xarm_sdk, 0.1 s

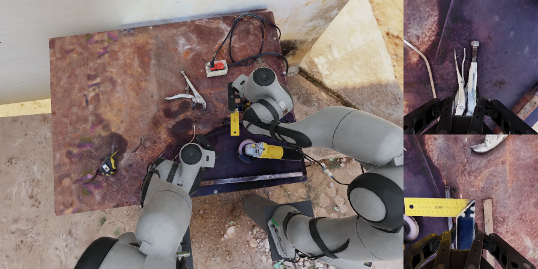R 540 -158 76, 0 0 -100, 99 -11 0, 39. L 334 103 15, 0 0 -100, -84 -54 0, 37. Camera 274 74 1086, 16 -2 -99, -13 -99 0
right.set_servo_cartesian([539.8, -158.4, 76.1, 179.9, 0.0, 83.4])
right.set_gripper_position(368)
left.set_servo_cartesian([333.5, 102.7, 15.5, -179.8, -0.1, -57.5])
left.set_gripper_position(353)

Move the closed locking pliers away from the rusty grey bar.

right.set_servo_cartesian([539.8, -158.4, 76.0, 179.9, 0.0, 83.4])
right.set_gripper_position(0)
left.set_servo_cartesian([331.5, 103.1, 17.5, -180.0, 0.3, -57.4])
left.set_gripper_position(0)
